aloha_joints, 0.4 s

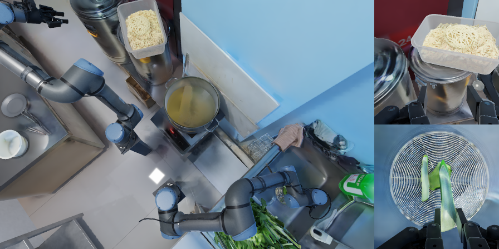R joints -119 -146 -59 -65 90 45, 639 -764 131, 0 -1 -100, -97 -26 0, 20. L joints 14 -109 -51 -138 41 124, 199 826 656, 81 -11 -58, -14 -99 0, 50. Camera 182 -223 1510, 16 19 -97, 77 -64 0
[0.248, -1.899, -0.887, -2.413, 0.711, 2.167, 0.57, -2.081, -2.545, -1.023, -1.140, 1.566, 0.779, 0.23]

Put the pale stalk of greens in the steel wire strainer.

[0.248, -1.899, -0.887, -2.413, 0.711, 2.167, 0.57, -2.092, -2.665, -0.989, -1.056, 1.577, 0.774, 0.22]
